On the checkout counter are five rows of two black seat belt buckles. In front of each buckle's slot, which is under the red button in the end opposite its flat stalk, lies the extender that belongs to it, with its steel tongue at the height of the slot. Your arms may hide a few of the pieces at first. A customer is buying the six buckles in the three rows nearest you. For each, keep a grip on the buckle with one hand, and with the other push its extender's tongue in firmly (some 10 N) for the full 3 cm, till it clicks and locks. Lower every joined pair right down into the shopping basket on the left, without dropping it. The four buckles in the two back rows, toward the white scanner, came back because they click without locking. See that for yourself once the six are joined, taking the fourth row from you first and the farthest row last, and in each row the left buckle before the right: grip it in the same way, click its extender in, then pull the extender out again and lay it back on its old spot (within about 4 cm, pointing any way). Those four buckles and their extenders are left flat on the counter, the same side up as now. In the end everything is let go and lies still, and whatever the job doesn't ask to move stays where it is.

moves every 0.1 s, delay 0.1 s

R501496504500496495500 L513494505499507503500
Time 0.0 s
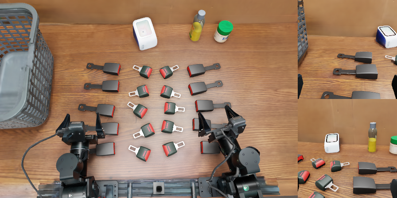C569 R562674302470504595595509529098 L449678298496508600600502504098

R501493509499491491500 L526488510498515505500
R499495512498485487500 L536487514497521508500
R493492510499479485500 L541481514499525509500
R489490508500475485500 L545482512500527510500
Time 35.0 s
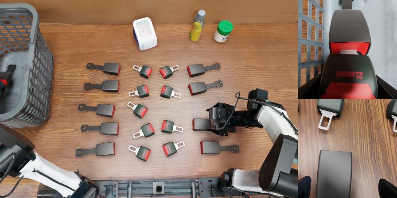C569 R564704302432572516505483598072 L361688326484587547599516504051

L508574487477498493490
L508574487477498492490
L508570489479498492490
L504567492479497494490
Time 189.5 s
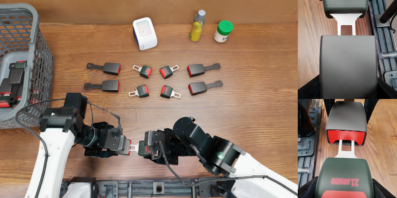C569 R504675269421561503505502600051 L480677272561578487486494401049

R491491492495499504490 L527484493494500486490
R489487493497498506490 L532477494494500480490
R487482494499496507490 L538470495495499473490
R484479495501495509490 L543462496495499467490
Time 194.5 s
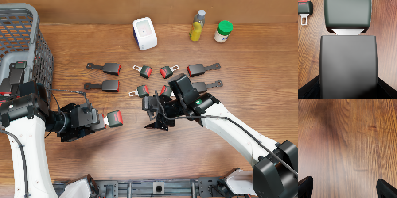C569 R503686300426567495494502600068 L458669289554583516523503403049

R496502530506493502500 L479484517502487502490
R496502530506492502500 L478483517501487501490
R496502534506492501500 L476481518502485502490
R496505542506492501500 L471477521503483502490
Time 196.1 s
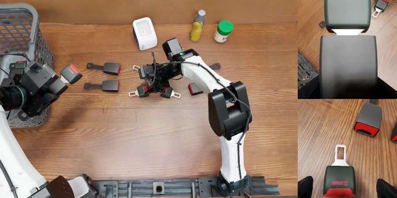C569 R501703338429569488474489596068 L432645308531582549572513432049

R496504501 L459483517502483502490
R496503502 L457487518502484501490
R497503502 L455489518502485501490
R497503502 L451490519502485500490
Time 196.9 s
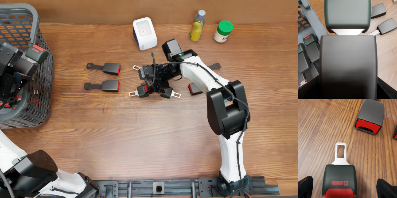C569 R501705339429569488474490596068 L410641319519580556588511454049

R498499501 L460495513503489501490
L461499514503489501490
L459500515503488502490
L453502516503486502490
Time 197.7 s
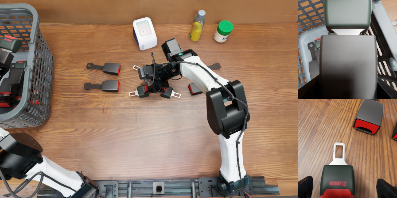C569 R501705339429569488474489596068 L389647330509578561596510473049

L480523502497489499490
L481523504498489501490
L480525510500489502490
L480532512499488502490
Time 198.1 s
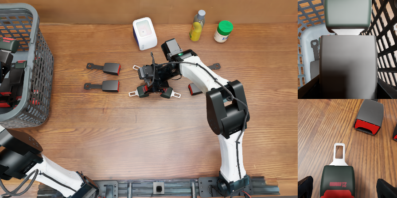C569 R500705339429569488474489596068 L384657334506578562598507482049

L484521506499489502490
L486522507499490502490
L485526509499491502490
L483533509498490502490
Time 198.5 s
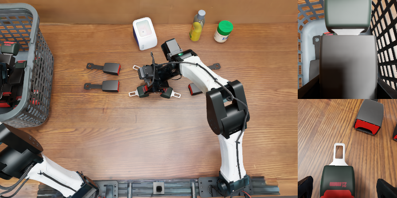C569 R500705339429569488474489596068 L380667337501578562599506491049

L485528506497492502490
L484533506497491501490
L482535508498491502490
L481539510499490502490
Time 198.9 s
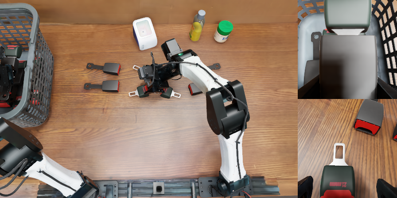C569 R500705339429569488474489596068 L377677340498579562600505497049

L485530505498492502490
L489533502496494500490
L490533501495496499490
L489527502497497500490
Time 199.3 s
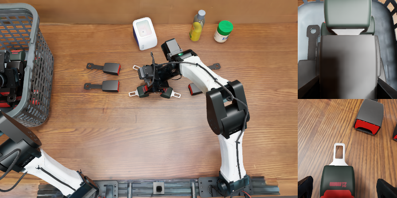C569 R500705339429569488474489596068 L376688342497580560600502502049

L491528500496497499490
L491524499496498500490
L491516500497498501490
L491514497497498502490
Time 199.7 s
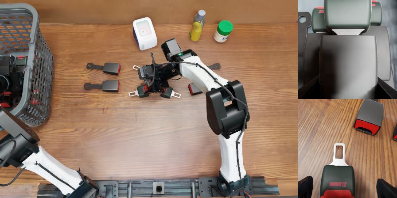C569 R500705339429569488474489596068 L376698342501583556600497503049

L492514495496498502490
L492518494495497502490
L493520493494497502490
L493523491493497501490
L493526490492497501490
L494528489492497501490
L494531488491497501490
L494532488491497500490
L494532488491497501490
L494532488491497501490
L494532487490497501490
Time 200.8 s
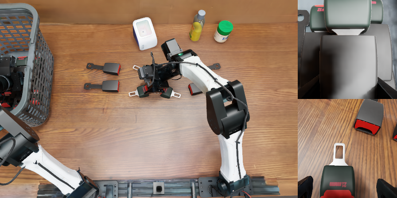C569 R500705339429569488474489596068 L376699342502583556600496503049

L494532487490497501490
L494532487490497501490
L494531487490498501490
L496529486490498500490
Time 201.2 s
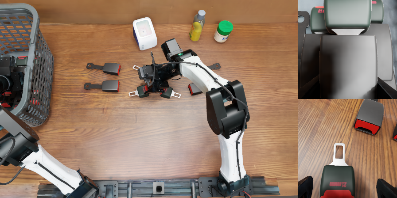C569 R500705339429569488474489596068 L375699343501582557600496503049

L496529486490498500490
L496527487491498501490
L496527487491498501490
L497527486490498501490
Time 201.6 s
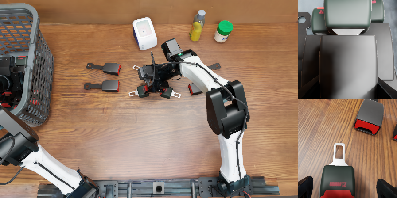C569 R500705339429569488474489596068 L375699343501582557600497504049

L499526486490498500490
L500525486491499499490
L500525486491499499490
L500525486491498499490
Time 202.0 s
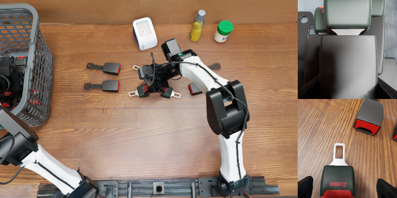C569 R500705339429569488474489596068 L374700343500582557600497504049

L500525487491498499490
L498511489494498501514
R500500500499500500500 L496497492497498502512
L494483494500498504508
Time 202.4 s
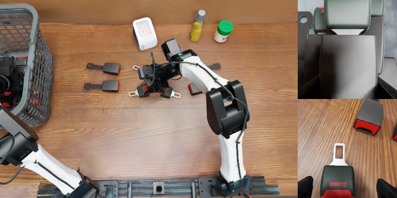C569 R500705339429569488474489596068 L375700343501582557600497503055

L491470496503497506500
R501502498 L492470497503497507500
R501502498 L492472496502497506500
R501502498 L493457496505498508500
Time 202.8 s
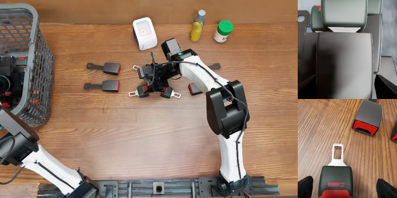C569 R500704339429569489474489596068 L375700343501583556600497503060

L493442497508498511500
L492438498509498511500
L494433498509500511500
L495433498508502510500
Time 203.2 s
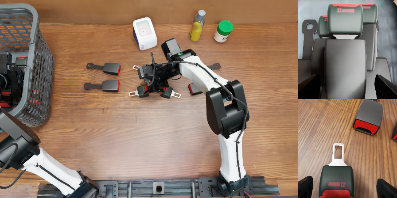C569 R500705339429569488474489596068 L375692343498581559600500503060

L495427499509504510500
L495418499511506511500
L495427499511505511500
L497427496511506511500
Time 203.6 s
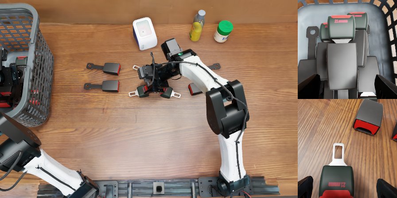C569 R500705339429569488474489596068 L376682342499580560600501500060

L501428492510507509500
L499436494510506509500
L503431495510510509500
L510429493509515507500
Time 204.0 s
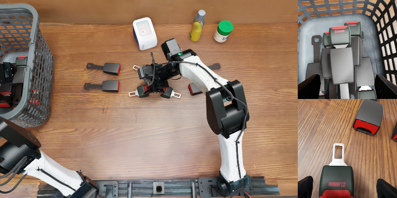C569 R500705339429569488474489596068 L378672340502579562600502494060

L506438497510513508500
L505447499510513509500
L510456496507513506500
L513448496508514507500
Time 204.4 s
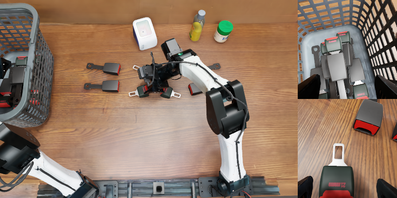C569 R500705339429569488474489596068 L382656338509576564598504481060

L507456498509510508500
L512458499510510509500
L520461497509510507500
L527454497510511508500
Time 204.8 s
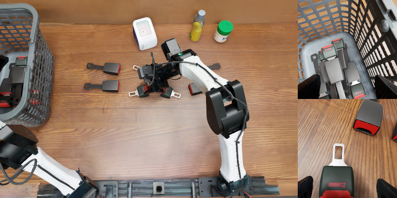C569 R500705339429569488474489596068 L386647337515574566596507471060

L534460496509513507500
L544466497508516507500
L542470496507514506500
L545471495507515507500
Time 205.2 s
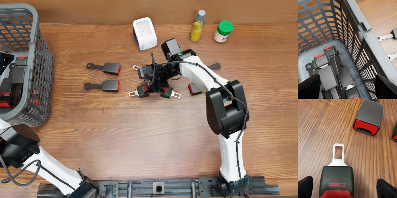C569 R500705339429569488474489596068 L395642338522572566591509460060

L547473495508516508500
L547477497508517508500
L547482498509517508513
L546487498508518508513
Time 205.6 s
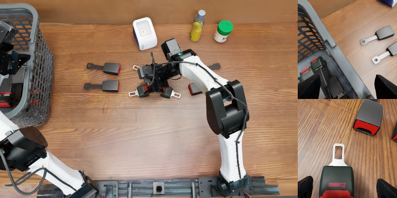C569 R500705339429569488474489596068 L408642339530571563584512446063

L546489497507517507507
L544493499508518507500
L542498498508518506500
L540500498507517506500
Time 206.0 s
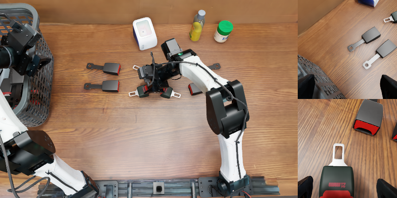C569 R500705339429569488474489596068 L422646340540571558572514432072

L538502498507517506500
L537504499507518506500
L535504499507518505500
L531508501507517504500
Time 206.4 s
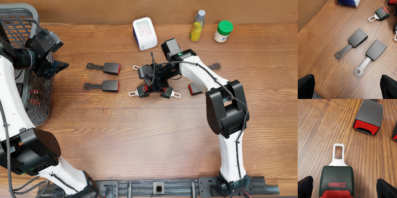C569 R500705339429569488474489596068 L434654342548573549559515420072

L527513503506516503500
L524518504504515502500
L525521504503516502500
L527527505503517502500
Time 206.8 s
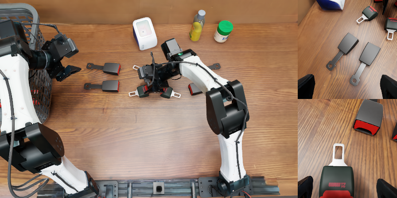C569 R500705339429569488474489596068 L443662343554573542545517412072

L527526505504518502500
L527525504504518502500
L526526504505519501500
L524525504504518501500
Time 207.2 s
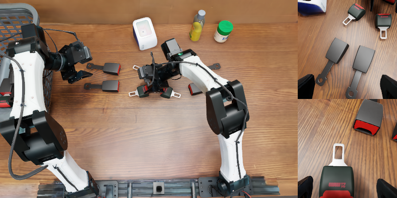C569 R500705339429569488474489596068 L451674345560574530529516405072

L520527507506520500500
L516528511508523500500
L512530509508520499500
L509527508508517499500
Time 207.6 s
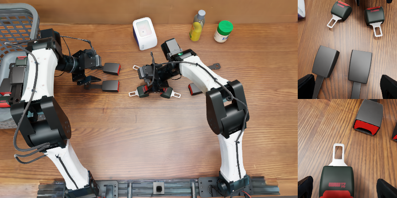C569 R500705339429569488474489596068 L457688346566573517510514401072

L508520505507513498500
L506515505506510498500
L505512504504507498500
L504509504503504498500
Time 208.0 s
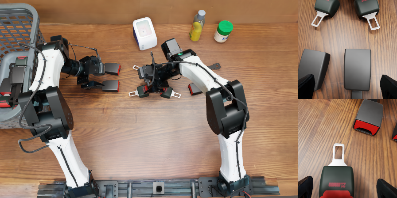C569 R500705339429569488474489596068 L459698346569572509498513401072

L504507504502503498500
L504505503502502499500
L504504503501502499500
L504502502
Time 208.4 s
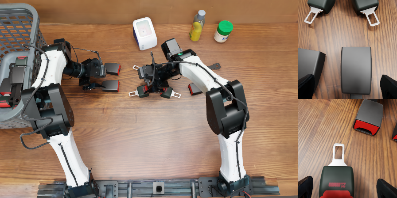C569 R500705339429569488474489596068 L460703346570571506497512401072

L503503502501502499500
L503503502501501499500
L503504502501501499500
L503500502
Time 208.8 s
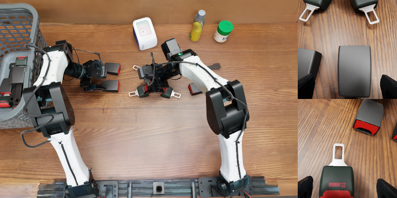C569 R500705339429569488474489596068 L460706345570571504496510401072

L503498502
L503496502
L503496502
L502496502
L502496503
L502496502
L501496502
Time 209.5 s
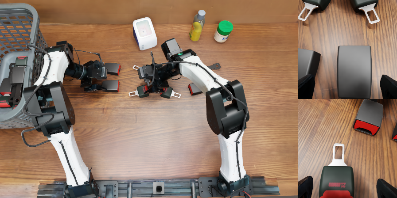C569 R500705339429569488474489596068 L461706346571571504496510401072

L501496502
L500497501
L500497501
L500497501
L500497501
L500497501
L499497501
L499498501
L499497501
L499498501
L499498501
L499498501
L499498501
L499498501
L500498501
L500498501
L499498501
L499498501
R500511499498499500500 L501507499498500498500
R500522497496498499500 L503517498496501497500
R500528496494498499500 L503523497494501497500
